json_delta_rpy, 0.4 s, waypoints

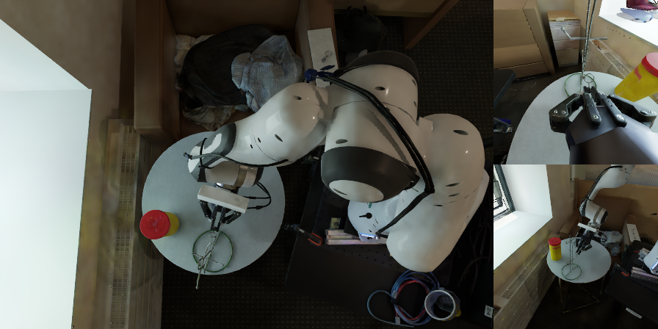R 450 180 32, 2 82 -57, 100 -2 1, 15. Camera 370 111 1011, 4 -15 -99, -96 -29 0

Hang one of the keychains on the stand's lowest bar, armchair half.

{"arm": {"position": {"x": -4.5, "y": 1.1, "z": 0.3}, "rotation": {"roll": 0.1, "pitch": 0.4, "yaw": 0.1}, "grip": 0.00}}
